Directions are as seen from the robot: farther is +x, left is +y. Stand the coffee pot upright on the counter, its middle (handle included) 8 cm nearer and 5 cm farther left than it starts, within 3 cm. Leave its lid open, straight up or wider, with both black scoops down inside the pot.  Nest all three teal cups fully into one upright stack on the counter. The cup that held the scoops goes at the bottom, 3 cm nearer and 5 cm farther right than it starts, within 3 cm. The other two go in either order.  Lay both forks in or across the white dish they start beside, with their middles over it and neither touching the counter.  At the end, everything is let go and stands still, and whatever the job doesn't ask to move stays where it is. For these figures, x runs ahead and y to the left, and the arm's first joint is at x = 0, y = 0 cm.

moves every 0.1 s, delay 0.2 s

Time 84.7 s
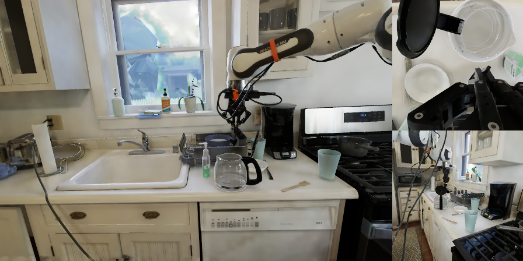C514 R543556459498600498400498509006e627480373

R493505473502510498494
R496510469503509498494
R499515468503509499494
R500517470503509500494
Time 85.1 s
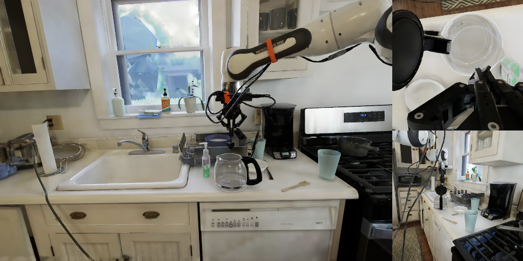C514 R537558452499600497402500518006e625479372

R502527478503507500494
R504534487503504501494
R505541498503503501494
R506545506503502501494
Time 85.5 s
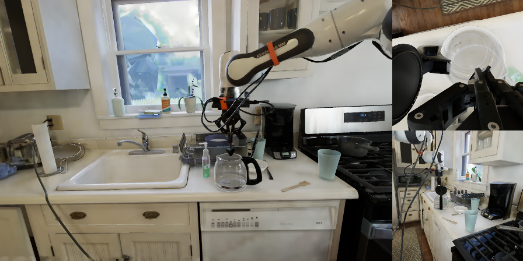C514 R535564445501600498403501524006e625477369

R504543512503502501494
R502539515503501501494
R500533516503501500494
R499523512503500500494
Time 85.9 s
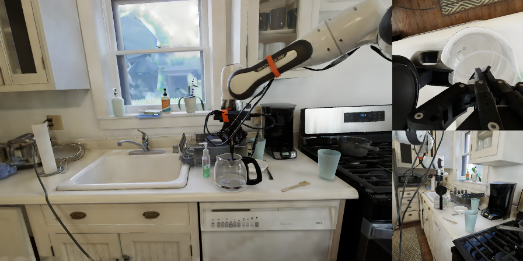C514 R537576445500600497403501526006e625478370

R497518511503500500494
R496514511504500501494
R495513512504500501494
R496513512504500501494
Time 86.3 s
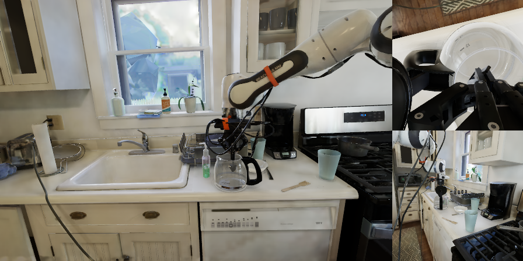C514 R538583447501600497404502527006e624481373

R496512511504500501494
R495512511503500501494
R495512511503499500494
R495511511503499500494
